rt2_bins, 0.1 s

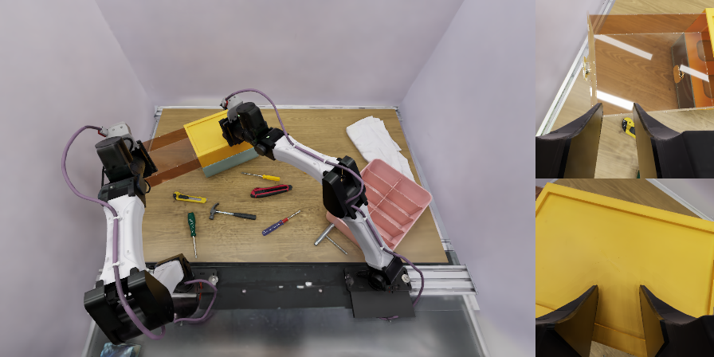R 486 178 164, 66 65 -37, 70 -71 0, 42. L 319 424 213, 82 30 -49, 38 -92 7, 30. Camera -111 44 854, 50 -1 -87, -1 -100 0

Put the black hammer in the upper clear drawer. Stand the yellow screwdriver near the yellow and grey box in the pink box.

0 128 127 128 126 130 128 129 131 120 131 130 133 130 166
